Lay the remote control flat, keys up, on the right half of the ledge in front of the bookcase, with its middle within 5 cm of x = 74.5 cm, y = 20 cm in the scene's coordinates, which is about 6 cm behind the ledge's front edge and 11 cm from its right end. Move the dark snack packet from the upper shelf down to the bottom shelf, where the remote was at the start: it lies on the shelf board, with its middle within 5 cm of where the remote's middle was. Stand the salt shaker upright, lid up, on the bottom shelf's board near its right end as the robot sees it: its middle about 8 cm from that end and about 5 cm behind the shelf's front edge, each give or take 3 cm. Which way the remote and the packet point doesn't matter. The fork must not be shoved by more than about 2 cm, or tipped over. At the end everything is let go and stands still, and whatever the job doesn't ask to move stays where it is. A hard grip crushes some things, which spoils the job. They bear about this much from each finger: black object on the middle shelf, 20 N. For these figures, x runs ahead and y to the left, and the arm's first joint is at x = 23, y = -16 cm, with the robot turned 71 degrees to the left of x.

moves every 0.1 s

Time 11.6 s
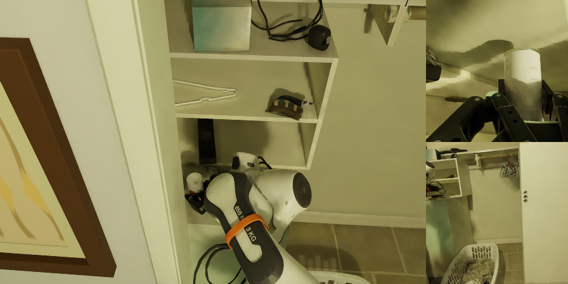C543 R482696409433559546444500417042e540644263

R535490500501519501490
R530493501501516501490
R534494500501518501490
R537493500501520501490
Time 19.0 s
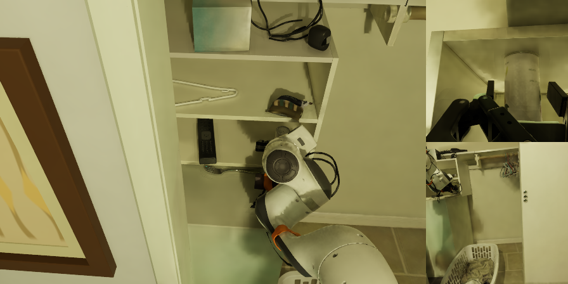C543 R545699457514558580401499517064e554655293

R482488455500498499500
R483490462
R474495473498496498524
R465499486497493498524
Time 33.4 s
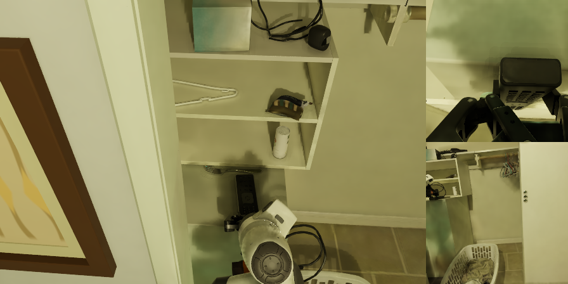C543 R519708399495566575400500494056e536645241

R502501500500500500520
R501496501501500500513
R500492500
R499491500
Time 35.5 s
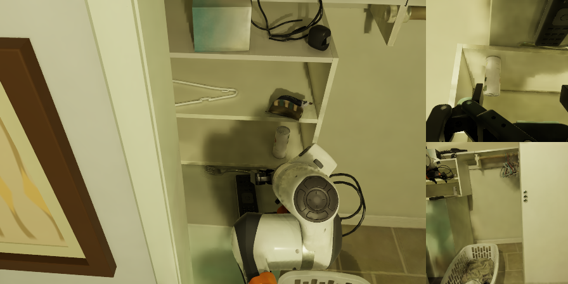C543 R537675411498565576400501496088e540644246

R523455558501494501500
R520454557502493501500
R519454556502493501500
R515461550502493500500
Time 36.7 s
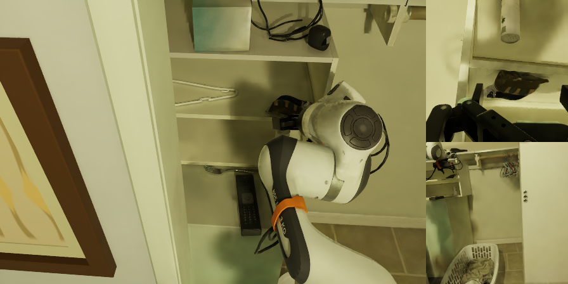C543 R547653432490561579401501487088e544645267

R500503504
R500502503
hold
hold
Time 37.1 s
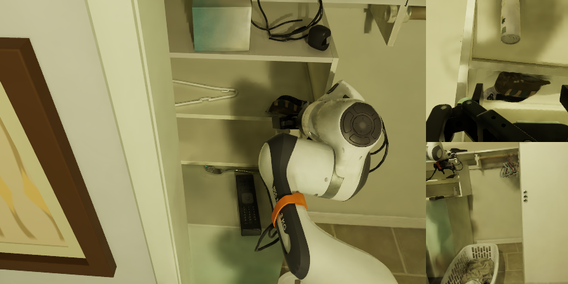C543 R547654434490562578401500487088e544645269

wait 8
R497505506
R493510513
R490515521
R488517529
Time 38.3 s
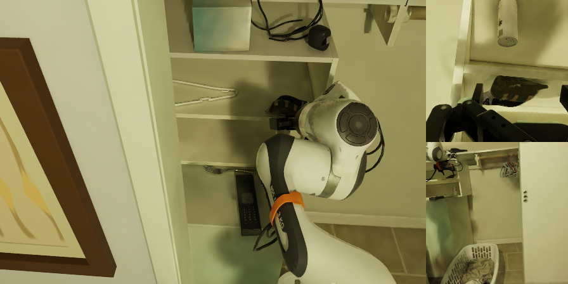C543 R545657435489563577401500486088e544646271

R485514531
R482510532
R478505526502502500500
R475500520503502500500
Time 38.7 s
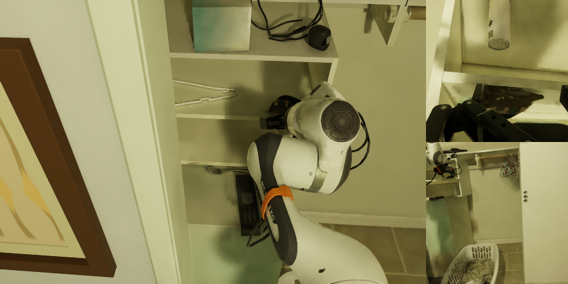C543 R540661441488563576401500484088e543647276

R474497516503503500500
R473495513503503500500
R473495512502503500500
R473496513502503500500
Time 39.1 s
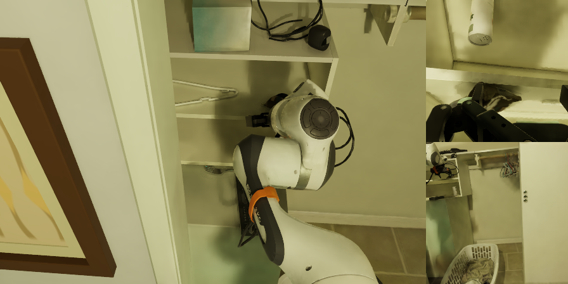C543 R531661443488563577401500484088e542648279

R474497513502503500500
R475498513502503500500
R484498512502503501500
R491498510502503501500
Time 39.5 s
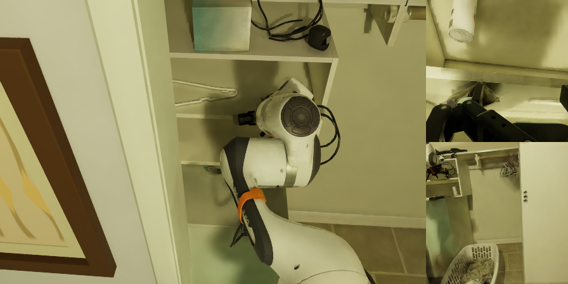C543 R524661445488563577401500484088e541649280

R502489501502503500500
R508481492502503500500
R519477492502503500500
R527477493
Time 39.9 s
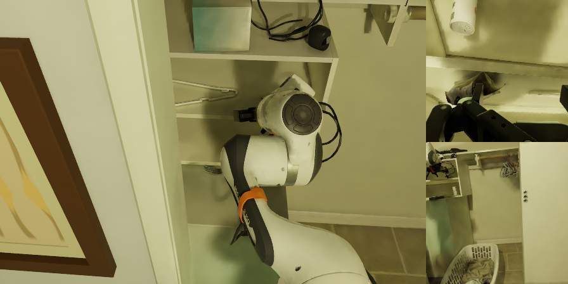C543 R526657444488562578401500485088e541648280

R530481495
R528486498
R519491500
R515493501
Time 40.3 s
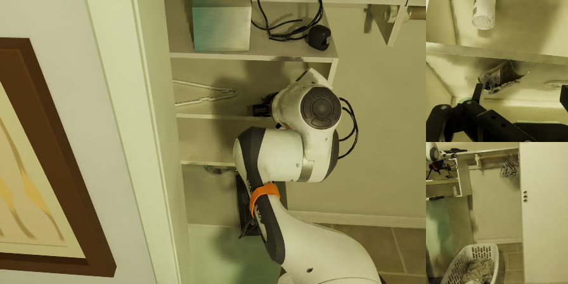C543 R534652443490561578401500487088e542648279

R512494501
R512494502
R512495503
R512495503
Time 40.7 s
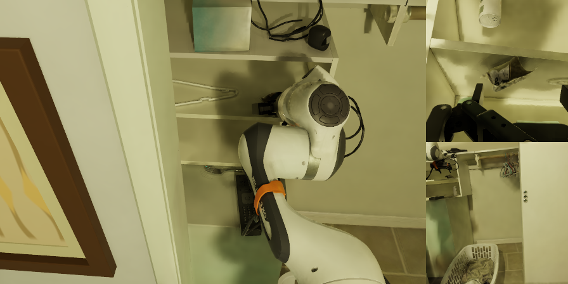C543 R536651442490562578401500487088e543648279

R512496504
R511496504
R509497504
R506498505
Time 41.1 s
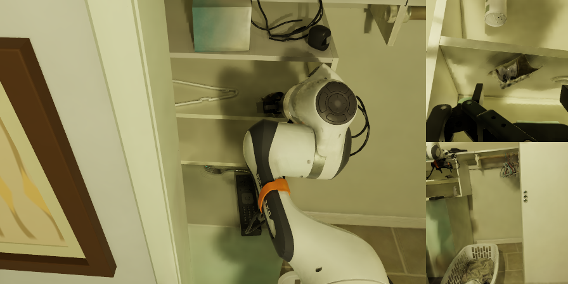C543 R539650442490562578401500487088e543648279

R504499505
R503500505
R503500505
R503500505
R503500504
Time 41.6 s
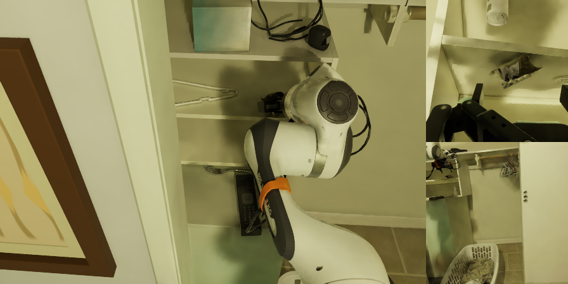C543 R539649442490562578401500487088e543648279

R501500503
hold
hold
hold
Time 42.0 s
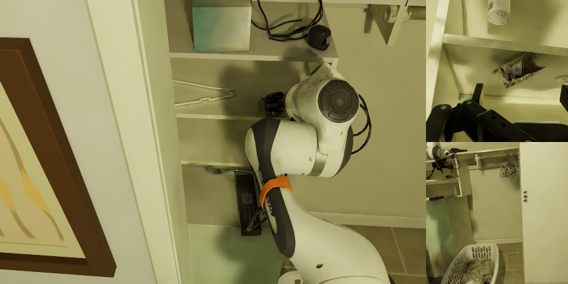C543 R540650443490561578401500487088e543649280

hold
hold
hold
hold
R498502502500506500494
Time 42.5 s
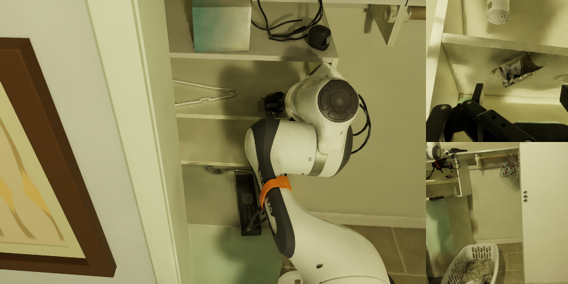C543 R539649443490561578401500487087e543649280

R495503505499511500494
R494509514499513500495
R492514522500512500500
R495513521500508500500
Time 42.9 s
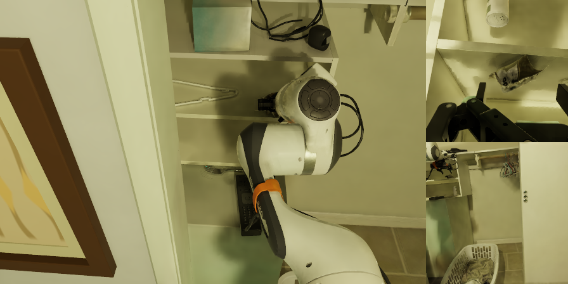C543 R538651445496563578400500495082e543649282

R498513522501506500500
R500510522502504500500
R500507521502503500500
R499505519503503500500
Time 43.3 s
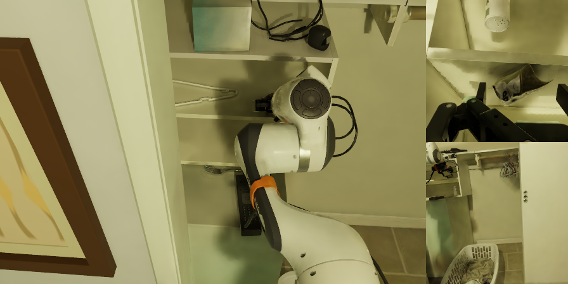C543 R538657450498564577400500497082e543652287

R499503517503503500500
R499502515503503500500
R499502514503503500500
R499502513503503500500
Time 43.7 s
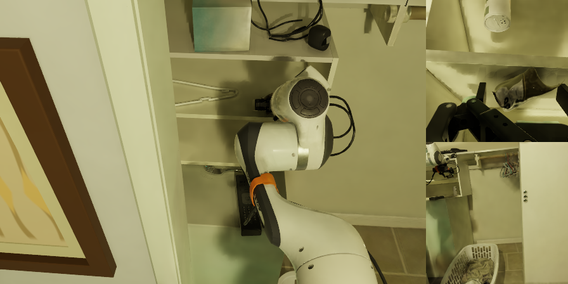C543 R538659453498564577400500498082e543653290

R499502514503503499500
R499502513503503499500
R499500510503502499500
R498498508503502500500
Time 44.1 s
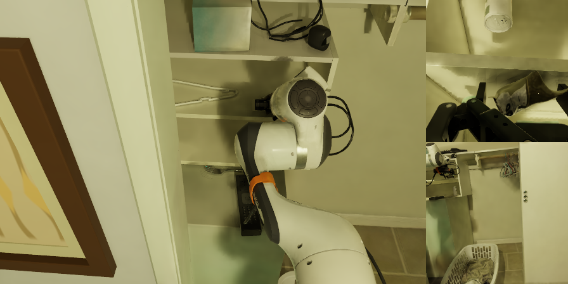C543 R538661455498564577400500498082e543654292

R498496506503502500500
R498496505503502500500
R498496505503502500500
R498498504502502499500
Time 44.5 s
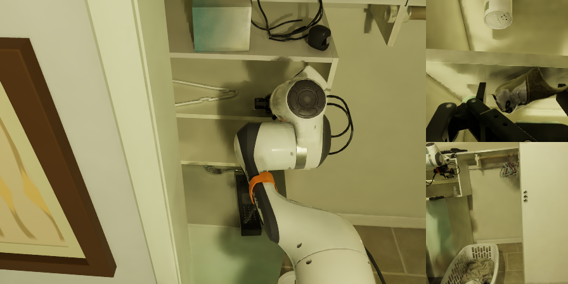C543 R538660456499563578400500499082e543654292

R498499503
hold
hold
R503500500
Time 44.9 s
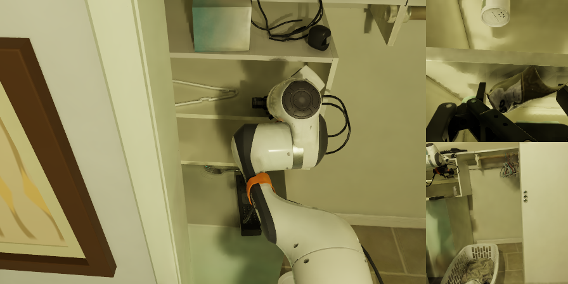C543 R537660457500562578400500500082e542654293

R503500500
hold
hold
hold
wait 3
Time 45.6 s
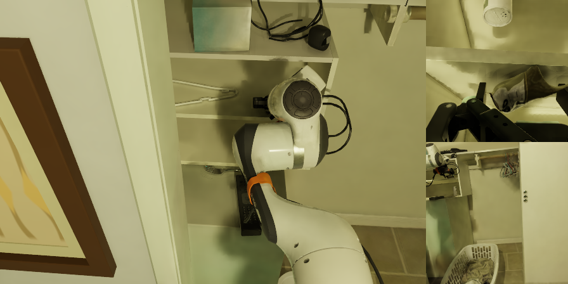C543 R538660457500562578400500500082e542654293

R500500499500500500471
R500500499500500500471
R500500499500500500473
R500500499500500500484
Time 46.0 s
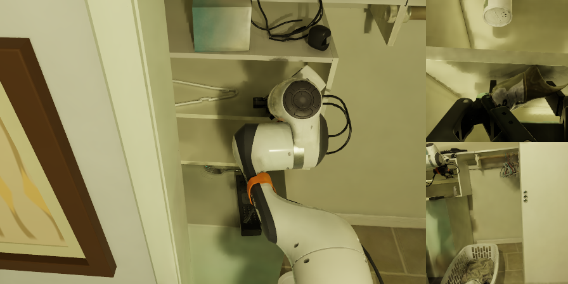C543 R538659457500562578400500500056e542654293

R500500499500500500494
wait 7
R500497498
R500493497
R500489495
R499486494
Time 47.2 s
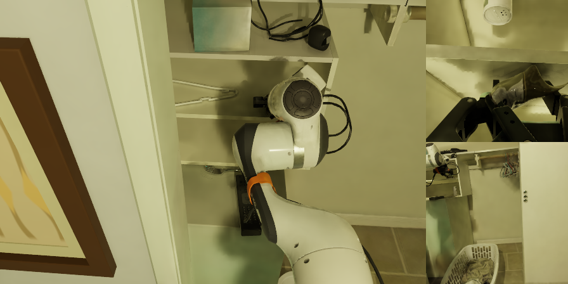C543 R538659457500562579400500500053e542654293

R499488494
R499491495
R500495495
R500497496
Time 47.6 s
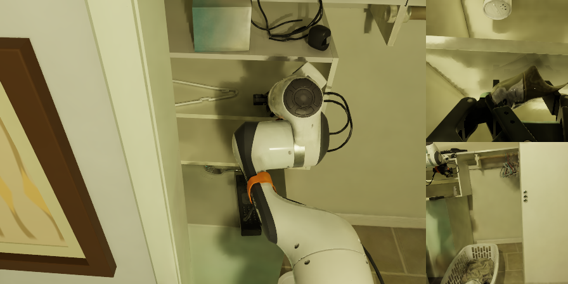C543 R538656457500561579400500500053e542654293

R500498496
R500498496
R500497496
R500497497
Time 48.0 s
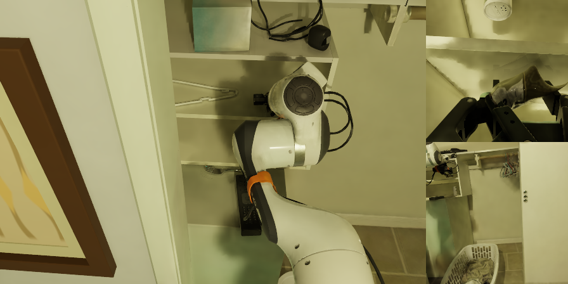C543 R538656456500562579400500500053e542654292

R500498498
hold
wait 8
R495501488
R492501476500502500500
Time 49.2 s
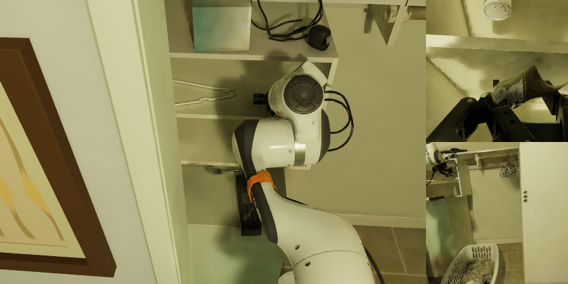C543 R537656455500562578400501500053e542654291

R488500461500503500500
R486499450500504501500
R488500451501504501500
R487504449501504501500
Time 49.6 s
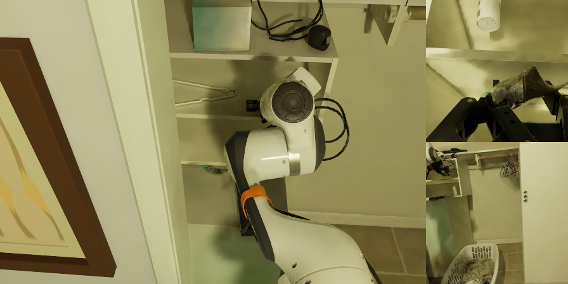C543 R533654445503563578400501503053e541649282

R486510449501504501500
R487512456501504501500
R482523466502503501500
R479531476
